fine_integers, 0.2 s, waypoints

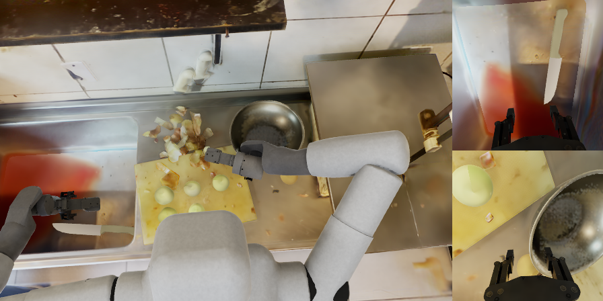R 367 -137 390, 30 -12 -95, 91 -27 32, 48. L 299 477 283, 20 0 -98, -98 0 -20, 55. Camera 12 -29 1476, 36 -2 -93, -6 -100 0
36734,-13728,38953,22906,16952,2503,4751,29852,47748,28324,-21136,21103,-2169,5483

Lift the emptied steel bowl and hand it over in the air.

36956,-14493,38979,23182,16368,2654,4599,29854,47777,28322,-21153,21096,-2185,5524
